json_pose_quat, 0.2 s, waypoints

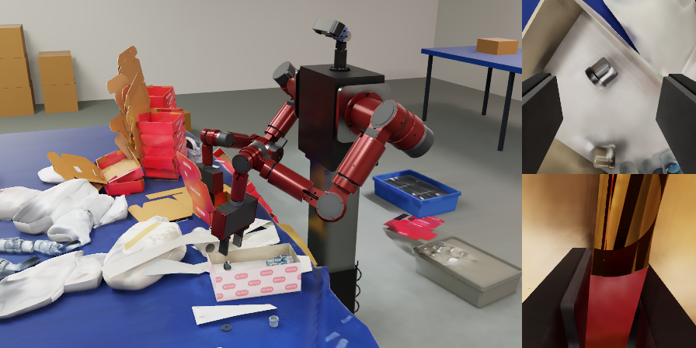R 412 -273 28, 0 0 -100, -29 96 0, 12. L 495 297 127, 10 -15 -98, -84 -55 0, 53. Camera 903 1675 877, -32 -88 -34, -94 34 0
{"right": {"position": [0.412, -0.273, 0.028], "rotation": [0.001, -0.146, 0.989, 0.002], "gripper": 0.012}, "left": {"position": [0.495, 0.297, 0.127], "rotation": [0.045, 0.876, -0.474, 0.080], "gripper": 0.053}}

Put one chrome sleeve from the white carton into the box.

{"right": {"gripper": 0.010}, "left": {"position": [0.497, 0.303, 0.124], "rotation": [0.042, 0.878, -0.470, 0.076]}}
